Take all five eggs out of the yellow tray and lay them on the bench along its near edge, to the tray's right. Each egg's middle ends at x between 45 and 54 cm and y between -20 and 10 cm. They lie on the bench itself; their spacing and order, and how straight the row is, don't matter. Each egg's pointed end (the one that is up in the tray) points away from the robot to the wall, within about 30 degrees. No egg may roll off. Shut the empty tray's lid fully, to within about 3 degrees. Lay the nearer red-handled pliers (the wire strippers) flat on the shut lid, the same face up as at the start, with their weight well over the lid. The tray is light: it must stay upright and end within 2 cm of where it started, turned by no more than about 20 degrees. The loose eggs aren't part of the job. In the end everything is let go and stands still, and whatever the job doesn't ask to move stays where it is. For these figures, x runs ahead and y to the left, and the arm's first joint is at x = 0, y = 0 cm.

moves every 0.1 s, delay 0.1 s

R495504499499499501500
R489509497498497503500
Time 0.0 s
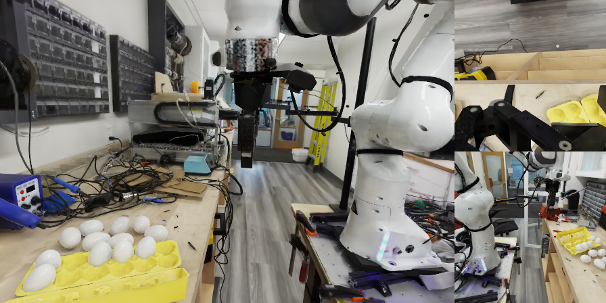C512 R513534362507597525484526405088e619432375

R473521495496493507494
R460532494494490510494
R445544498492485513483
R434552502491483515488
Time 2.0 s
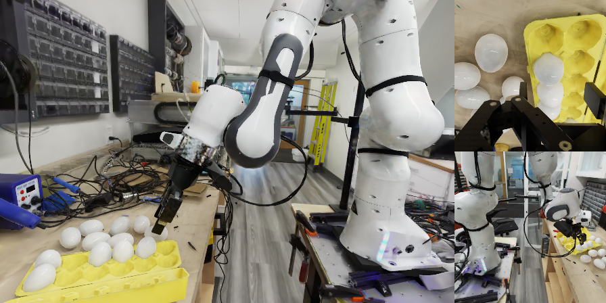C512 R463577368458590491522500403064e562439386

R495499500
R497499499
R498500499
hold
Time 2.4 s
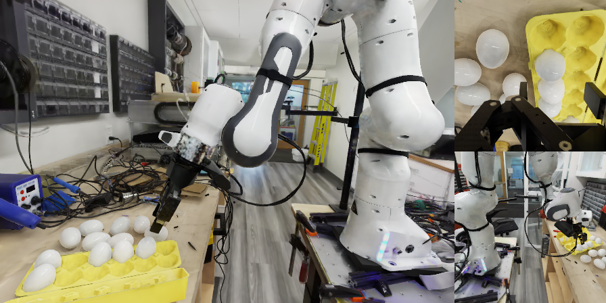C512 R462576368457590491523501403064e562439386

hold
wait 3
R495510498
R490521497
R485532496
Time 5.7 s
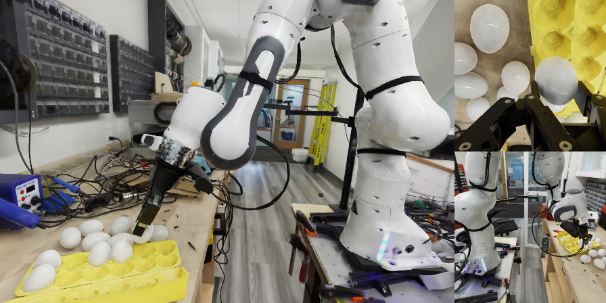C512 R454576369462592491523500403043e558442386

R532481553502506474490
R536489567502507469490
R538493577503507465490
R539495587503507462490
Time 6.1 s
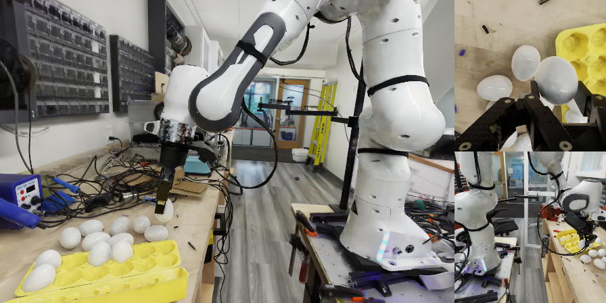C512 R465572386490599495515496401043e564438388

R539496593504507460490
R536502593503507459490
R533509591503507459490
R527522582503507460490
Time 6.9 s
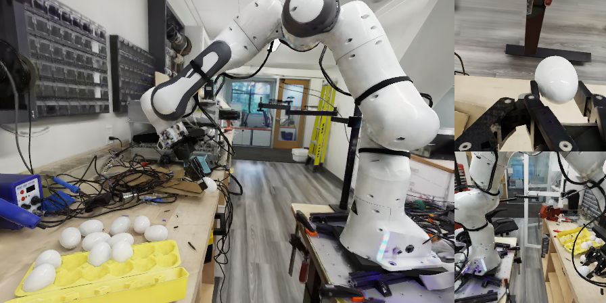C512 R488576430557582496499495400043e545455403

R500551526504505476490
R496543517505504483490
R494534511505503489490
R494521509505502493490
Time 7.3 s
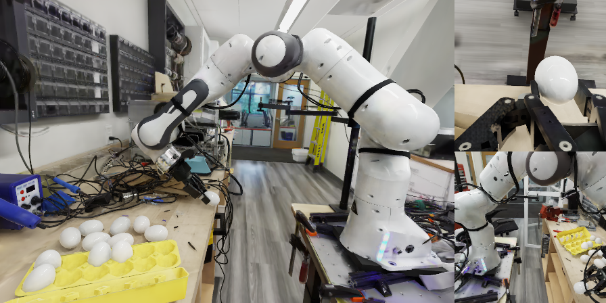C512 R490593436574567493495496400043e531476409

R496509508504502495490
R498501508504502496490
R499501508504502497490
R500501507504502497490
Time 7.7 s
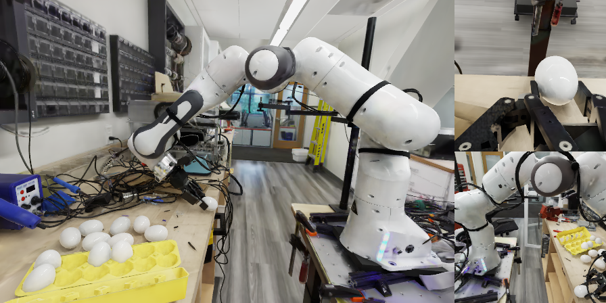C512 R488595437575566494495496400043e529482409

R501501506504502497490
R502501506504502497490
R502501506504502497490
R502500505503501498490
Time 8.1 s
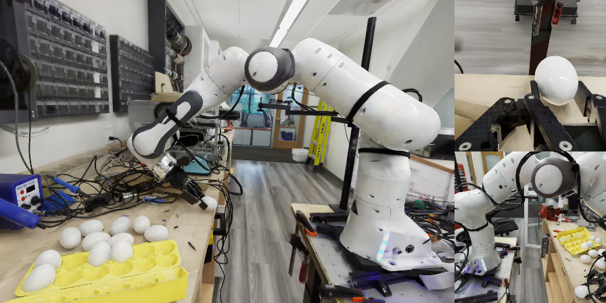C512 R488595437576565494494498400043e528483410

R501500504
R501500502
hold
hold
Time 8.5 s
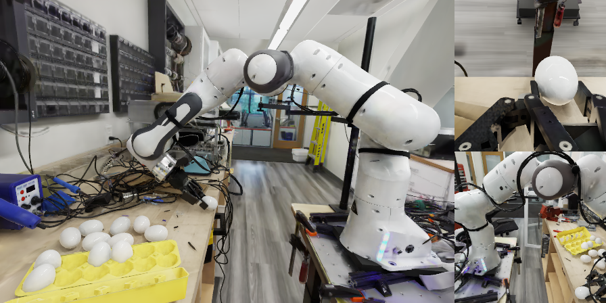C512 R488595438577564495494500400043e528484410

hold
R500500500500500500514
R500500500500500500512
R500500500500500500512
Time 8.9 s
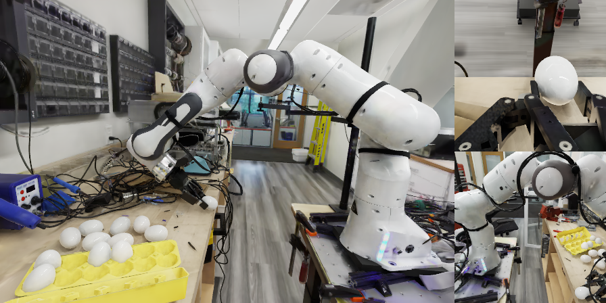C512 R489595439577564495494500400049e528484410

R500500499500500500505
hold
hold
hold
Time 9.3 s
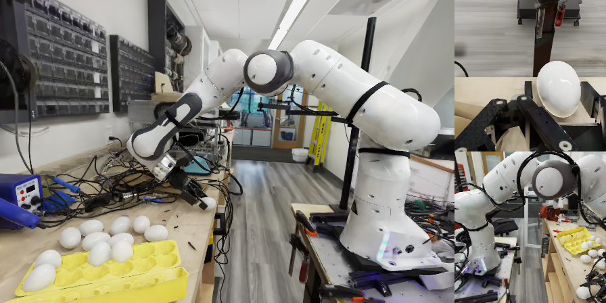C512 R489596439577564495494500400055e528484410

hold
hold
hold
hold
R500493499
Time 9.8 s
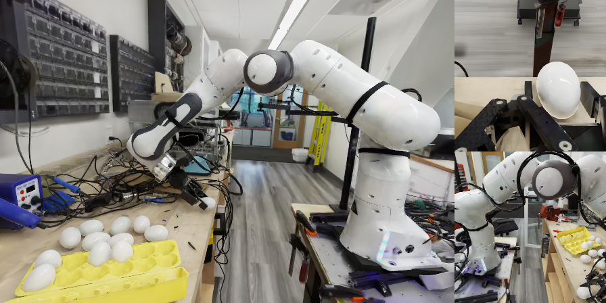C512 R489596439577564495494500400055e528484410

R500486499
R500472499
R500458499
R498447497498499502500
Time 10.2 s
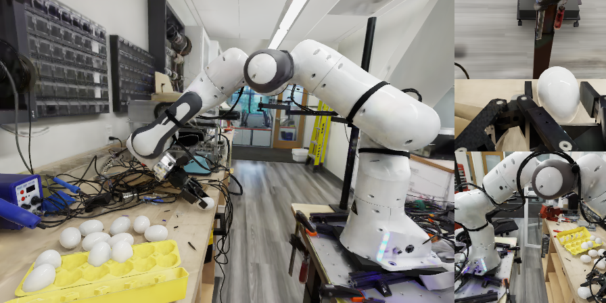C512 R488592439577563495493501400055e529482409

R497441495497498504500
R494449489493494507500
R492458483490491509500
R488474474486487512500
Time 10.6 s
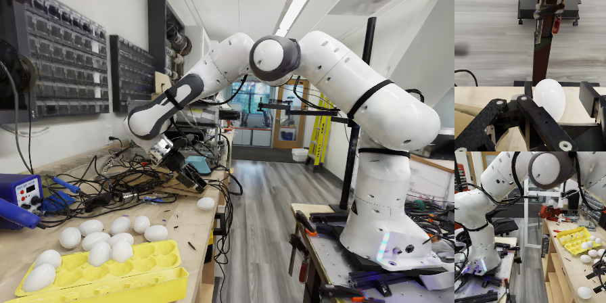C512 R484577437574567496496498400055e532475408

R483486466483484515500
R473495457480481519505
R466499449478479522505
R458499441475477524507
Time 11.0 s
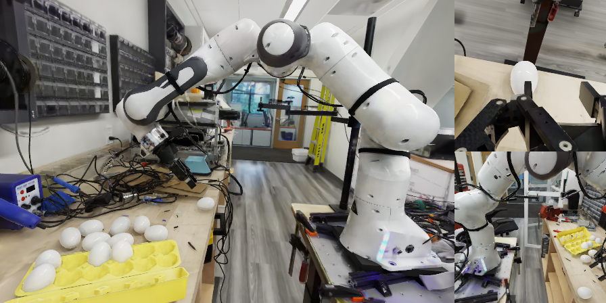C512 R474575427563577496514484402060e534469406

R453498436474475526500
R447497432473474527500
R443497429472473528500
R441497427471472529500
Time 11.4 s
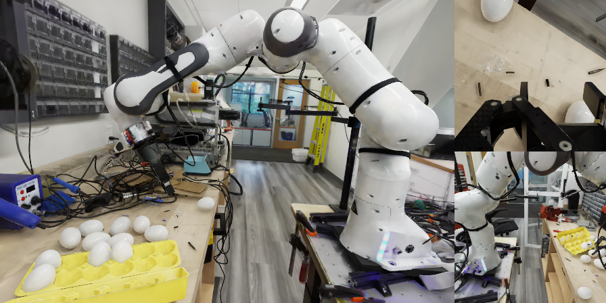C512 R456575407543589489544468416063e536466404

R439498427471471530500
R439499429471471530500
R438502430471471529500
R440505435472472529500
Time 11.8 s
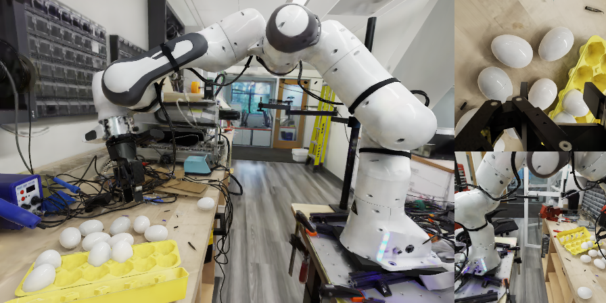C512 R438573384522594473574466442063e535468404

R439506439472473528500
R443508447473475527500
R447510453474476526500
R454513462476478525500
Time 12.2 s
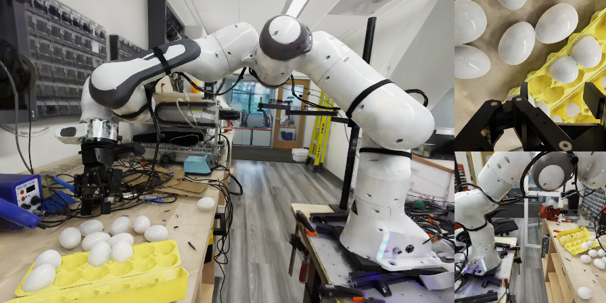C512 R424575367509589454593476471063e531476406

R460515468477480523500
R468514476480483521500
R474513481483486519500
R481508487487490515500
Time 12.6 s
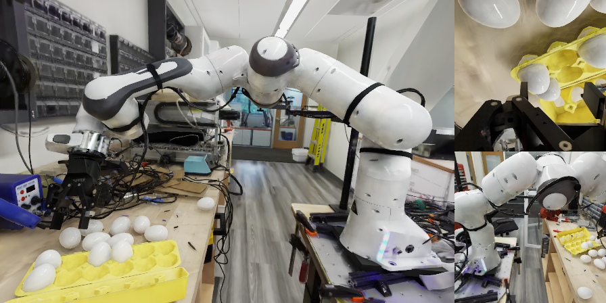C512 R416579360503580440599490492063e527487409

R486504491490492512500
R489500493493495509500
R491498495495497507500
R493498495496498505500
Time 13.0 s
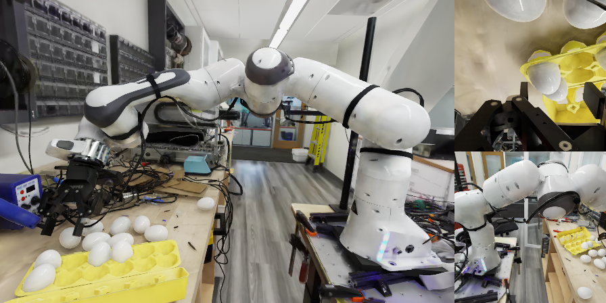C512 R414581359501576435600497498063e526492410

R494498495497498504500
R495499495497498504500
R496500496498499503500
R497501497
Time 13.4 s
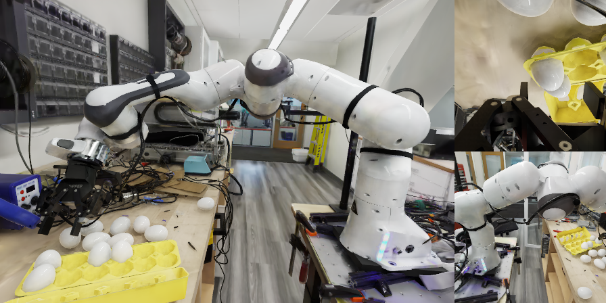C512 R413580358500574433600499499063e526492411

R498501498
R499501499
hold
hold
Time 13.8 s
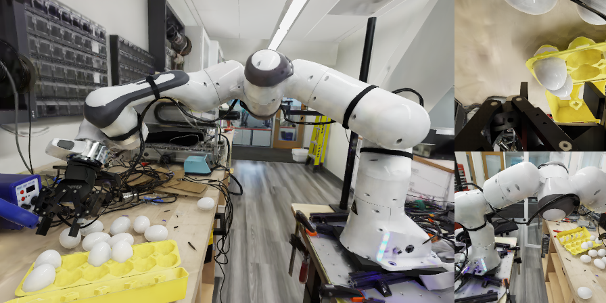C512 R412580358499574432600501499063e526493410

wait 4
R501509491
R501519481
R501526474
R502531472
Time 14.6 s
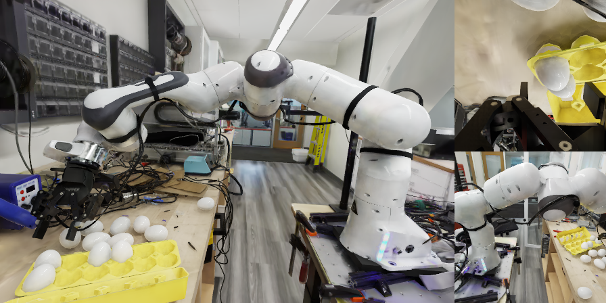C512 R412583354499573432600501499063e525494409

R502524481
R501514492
R500505501
R499500505
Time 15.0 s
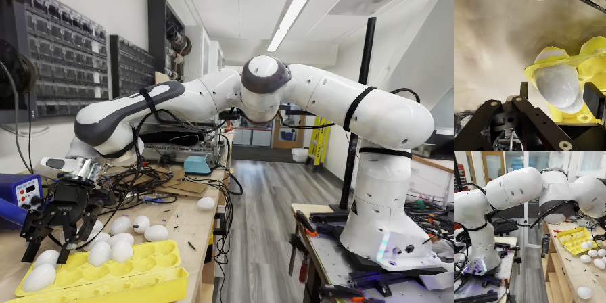C512 R413589348499573432600501500063e524497407

R499499505
R500499504
R501499504
R501500503
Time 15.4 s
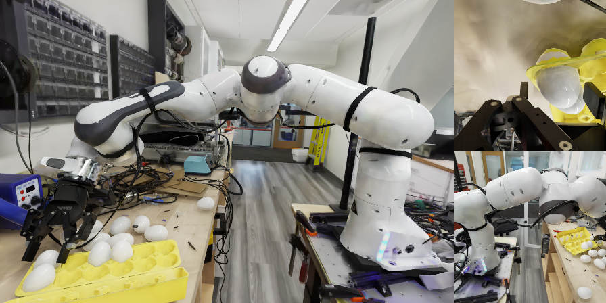C512 R412589349498573432600501499063e524497407

R502500502501500499460
R502500501501500499460
R502499500501500499460
R502499500501500499464
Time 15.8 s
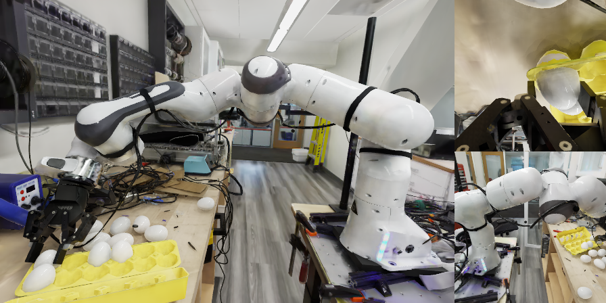C512 R412589349498574432600501499045e524497407

R502499500501499499469
R502499500501499499469
R502499500501499499469
hold
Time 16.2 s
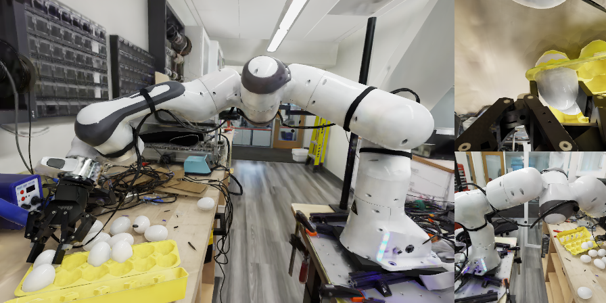C512 R412589349499574433600501499045e524497407

hold
hold
hold
hold
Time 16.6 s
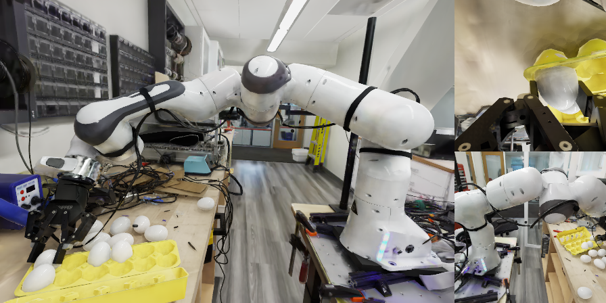C512 R412589349500574433600500499045e524497406

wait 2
R500496500
R500490500
R500479500
R500470500
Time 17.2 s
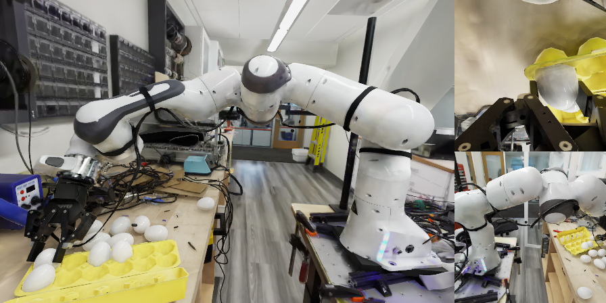C512 R412588349500574433600500499045e524496406

R502462500500501500490
R504458501500502499490
R512462504502505495490
R519467508504508492490
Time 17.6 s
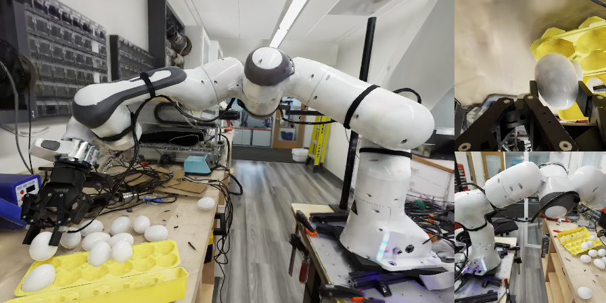C512 R411576350499576435600500498045e525490406

R530479516508513487490
R538489524511516484490
R549497534515520480490
R557500540517522477490
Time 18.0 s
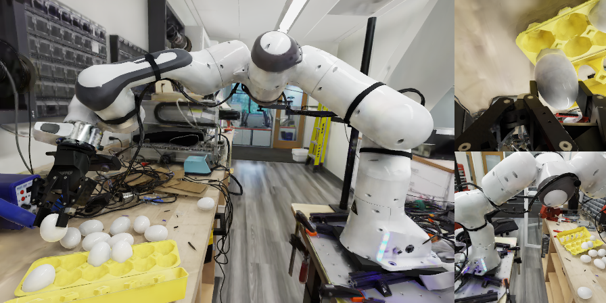C512 R416571355501582443598487482045e529480406

R567501548520525474490
R574501553522527472490
R580501558524529471490
R584501559526530470490
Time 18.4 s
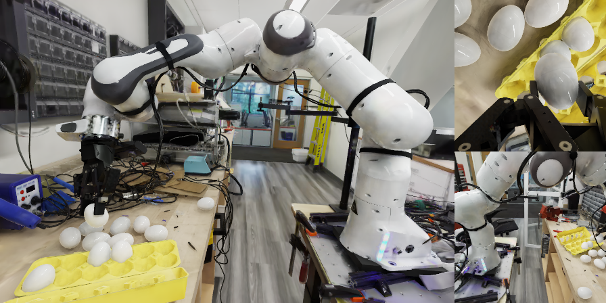C512 R433571371512590459582467453044e535467405

R586502559527531470490
R586502557527531469490
R583503553526531470490
R579503550525531470490
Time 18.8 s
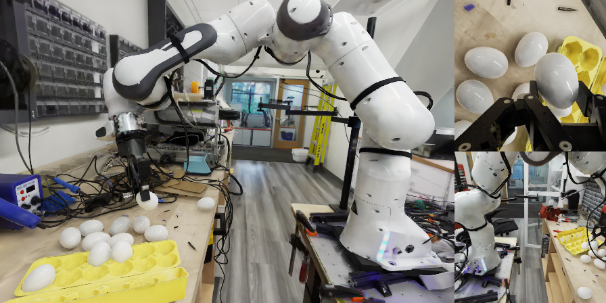C512 R455570391532592477549463421044e542458403

R572507544524529471490
R565511540523528471490
R555522531522526473490
R547531525520524475490
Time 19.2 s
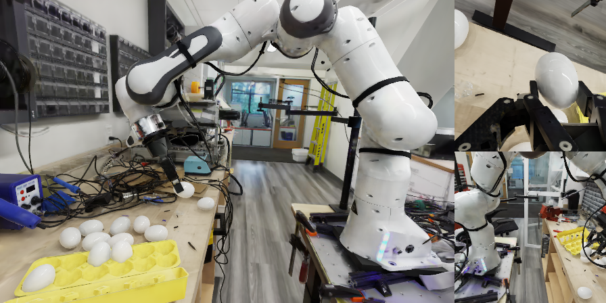C512 R473569405551585485516474405044e543456402

R535545516517521478490
R526554511515518479490
R515559504511515483490
R507560500509512486490
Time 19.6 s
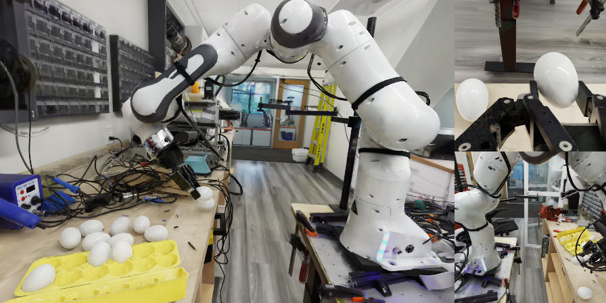C512 R485579413566574486486494401044e538463403

R501554496505507490490
R498547495502504493490
R497535494500501496490
R497525494499500497490
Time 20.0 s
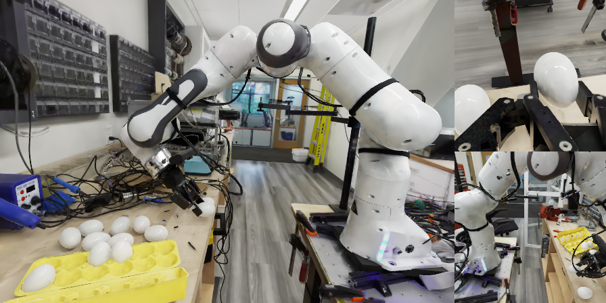C512 R486591413571569486479501402044e532471404

R498517494
R499513494
R500512493498499499490
R501512493497499499490
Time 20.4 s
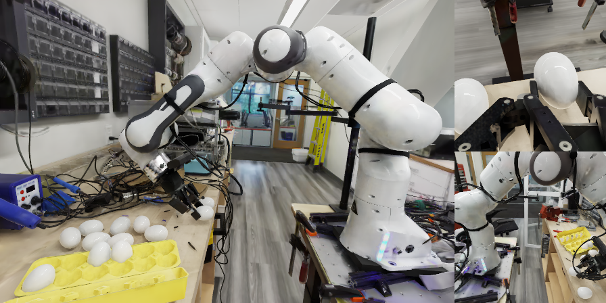C512 R485592413571569486478502402044e531474404

R502512493497499499490
R501509494
R500505496
R498501498
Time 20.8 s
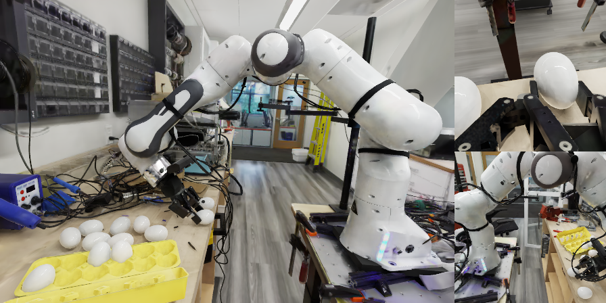C512 R486596412572568485479501402044e530476405

R498498500
R499497502
R501498502
R502498502
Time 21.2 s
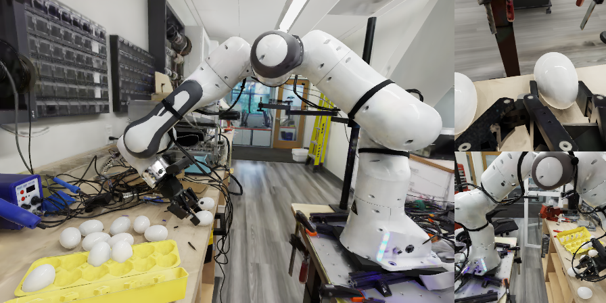C512 R485596412571568485479500402044e530477405

R502498501
R502499500
R502499499
R502499499
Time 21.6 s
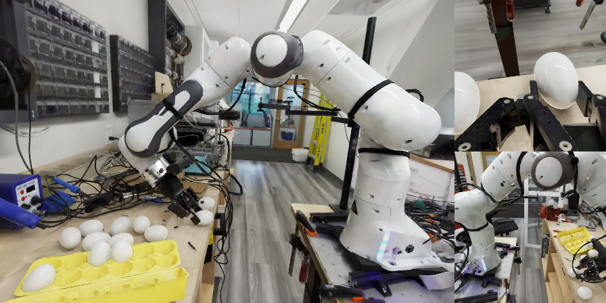C512 R486596412572568484479499402044e530477405

R502499499
R502499499
R502499500
R502499500
R502499500
R502499500
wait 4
R500499500501500500514
R500500500501500500510
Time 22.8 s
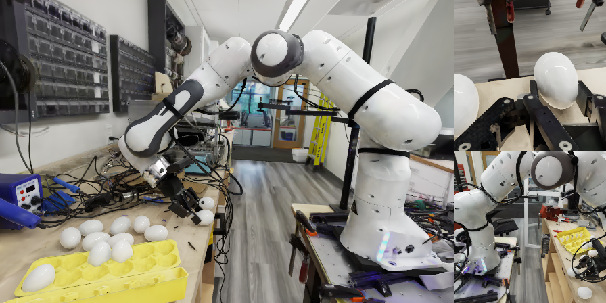C512 R486595412572568484479499402044e530476405

R499501500501500500510
hold
hold
hold
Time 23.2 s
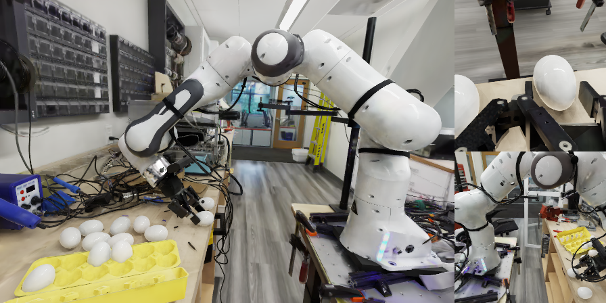C512 R486595412572568485480500402054e530476405

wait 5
R499494500
R499488500
R499473500
R500459499
R499448497498499501500
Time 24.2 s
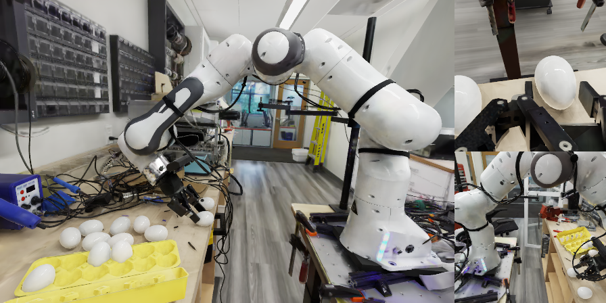C512 R485591412572568485479500402054e531474405

R499443495497497502500
R495451489493493505500
R493460483490490508500
R486475476486485511500
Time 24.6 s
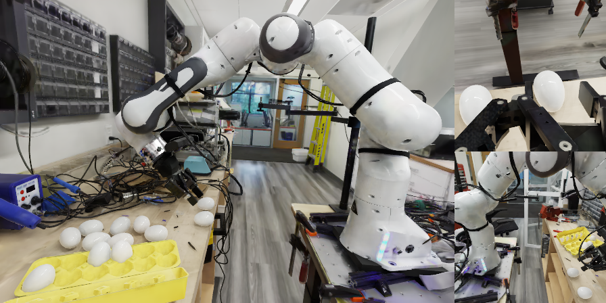C512 R482577412569571487484498401054e535467403

R481487471483482514500
R471496464479478518505
R464500459477476521505
R456501452474473523507
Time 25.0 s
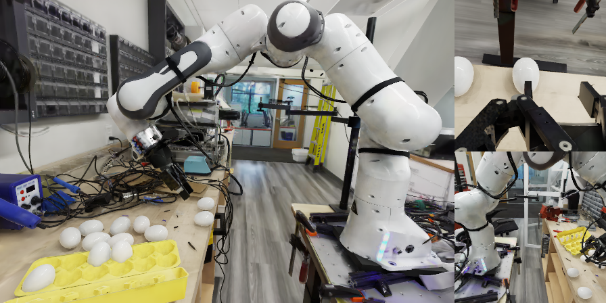C512 R474574403560579489506482402060e537463401

R450499448473472525500
R445498444471470526500
R441498442470469527500
R438498441469468528500
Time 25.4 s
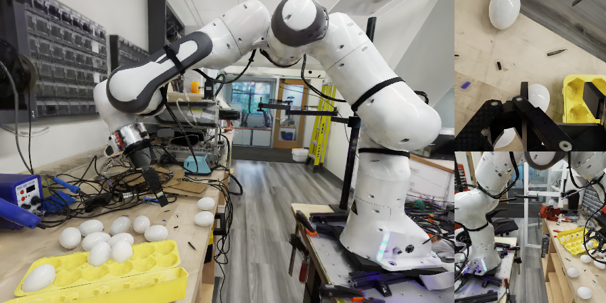C512 R460574389545588485536467413062e537462399

R434499440469467528500
R432501441468467528500
R430502442468467528500
R431503446468469528500
